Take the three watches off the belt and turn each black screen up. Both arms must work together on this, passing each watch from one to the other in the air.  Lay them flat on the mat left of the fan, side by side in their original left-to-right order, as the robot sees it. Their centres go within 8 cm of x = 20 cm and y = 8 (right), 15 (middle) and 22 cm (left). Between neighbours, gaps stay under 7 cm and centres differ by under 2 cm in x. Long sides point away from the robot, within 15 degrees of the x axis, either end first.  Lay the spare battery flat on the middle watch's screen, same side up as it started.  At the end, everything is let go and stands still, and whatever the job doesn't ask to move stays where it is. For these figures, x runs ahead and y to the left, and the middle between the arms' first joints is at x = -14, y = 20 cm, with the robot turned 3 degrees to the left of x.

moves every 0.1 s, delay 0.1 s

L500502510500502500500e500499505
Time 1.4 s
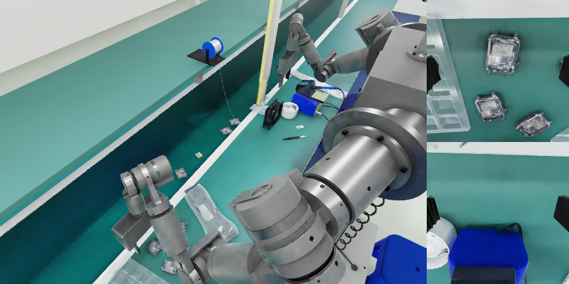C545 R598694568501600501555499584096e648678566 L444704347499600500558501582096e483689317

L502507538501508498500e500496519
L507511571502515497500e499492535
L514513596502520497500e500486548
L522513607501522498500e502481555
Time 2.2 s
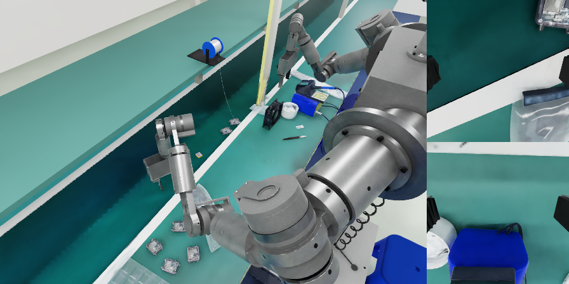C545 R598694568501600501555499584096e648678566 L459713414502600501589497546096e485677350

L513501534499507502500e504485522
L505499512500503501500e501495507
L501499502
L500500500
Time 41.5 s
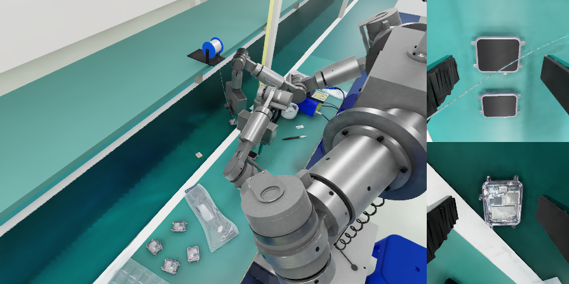C545 R525713512500600500471501596065e598671508 L543710453501600500578500438066e517659383

hold
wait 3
R502507502e504504499
R506519506500499500500e511511497
R507521507e512512497
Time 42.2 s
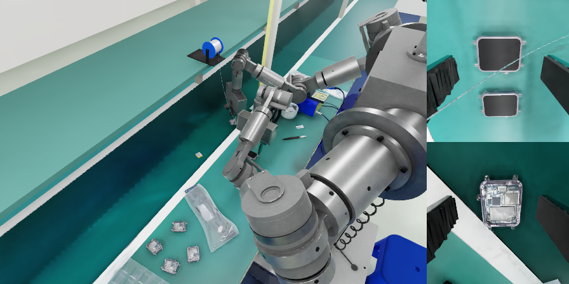C545 R526715512500600500470500596065e598671508 L542710453501600501578500438066e516658383

R504511503e506506498
R502502500
hold
hold
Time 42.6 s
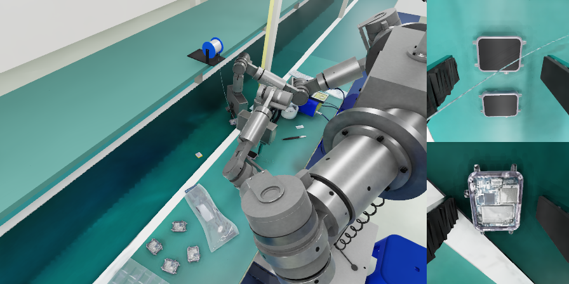C545 R527719514500600500470500595065e601674507 L542710453501600501578500438066e516658383

hold
R500501500500500500460
R500500500500500500460
R500500500500500500460
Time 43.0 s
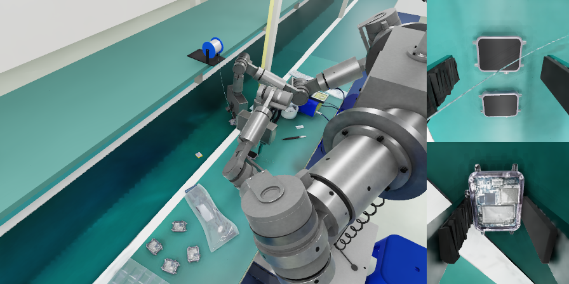C545 R528719514500600500470500595040e601674507 L542710453501600501578500438066e516658383

R500500500500500500462
R500500500500500500462
R500500500500500500462
R500494500
R500488500
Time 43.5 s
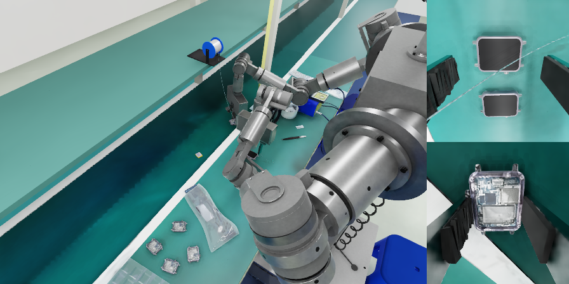C545 R528719514501600500470501595039e601674507 L542710453501600501578500438066e516658383

R499486500
R499486500
R499486500
R500492500
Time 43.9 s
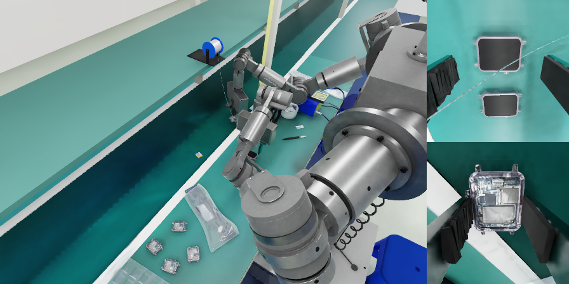C545 R528713514501600500470501595039e599672507 L542710453501600501578500438066e516658383

hold
hold
hold
L501501499499499498500e499500500
L501503496498497493500e495503497
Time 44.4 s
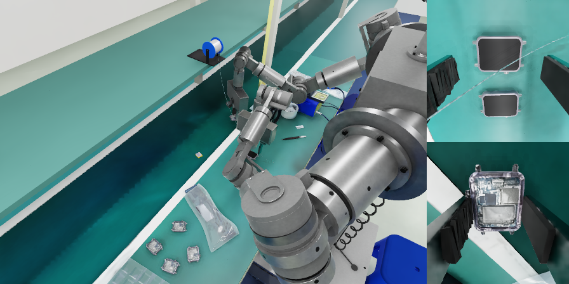C545 R528712514500600500470501595039e598671507 L543710453501600500578499438066e516659382

L502505492497494487500e490508493
L503505489495490481500e485511489
L503502488494487476500e482514485
L502497489495485471500e479517481
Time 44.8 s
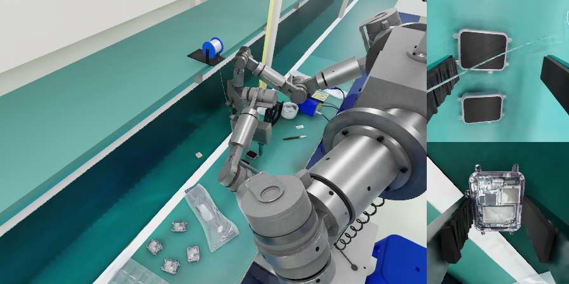C545 R528712514500600500470501595039e598671507 L544711450524597496582477448066e511662379

L498489491495483467500e477519477
L492479493496481465500e476519475
L485469497498480464500e476520472
L474461500500480464500e478519470
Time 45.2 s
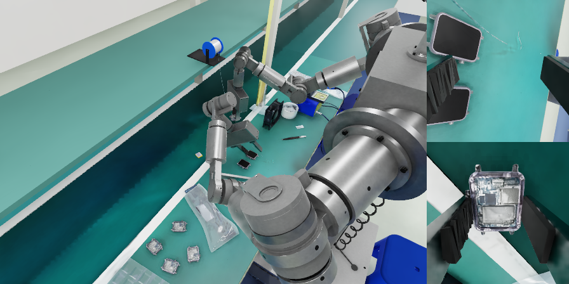C545 R528712514500600500470501595039e598671507 L543704446569572503570434471066e501670369

L462454501501479464500e479518469
L451449499503479465500e480517468
L441448496506480467500e482515469
L436449492507482470500e485513471
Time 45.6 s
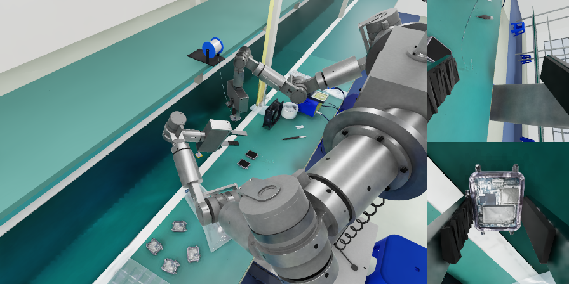C545 R528712514500600500470501595039e598671507 L525683446592527530532407485065e492677356

L435453487507484474500e487510474
L439459484507486479500e490509477
L448468484507488484500e492507481
L460476486506491488500e494505485
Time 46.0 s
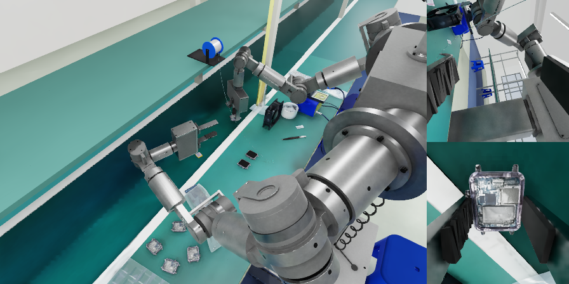C545 R528712514500600500470501595039e598671507 L499663441585490551501402478065e487682345

L477487491503496493500e497502493
L491495496501499497500e499500498
L498498499
hold
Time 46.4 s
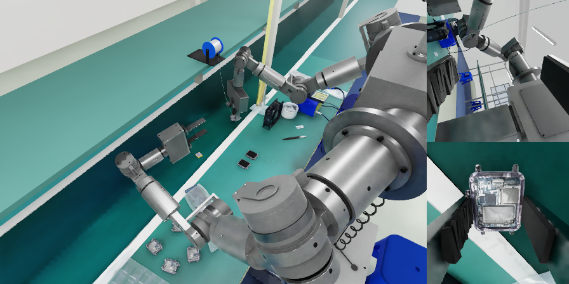C545 R528712514500600500470501595039e599672507 L490658438581480556494404474065e486683342

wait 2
R496500493499498503490e502502497
R486501474495492509490e506506489
R475500449490485516490e512511478
R469492428486481522490e517514468
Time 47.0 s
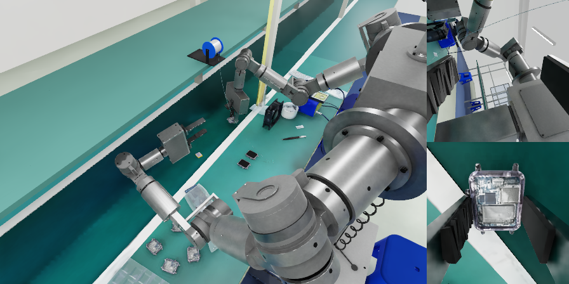C545 R523712505490599494461502592039e601674503 L490658438581480556494404474065e486683342

R466479411482480528490e523515461
R468462405480481533490e528516456
R474445411480485536490e532514454
R481431425480490537490e534511454
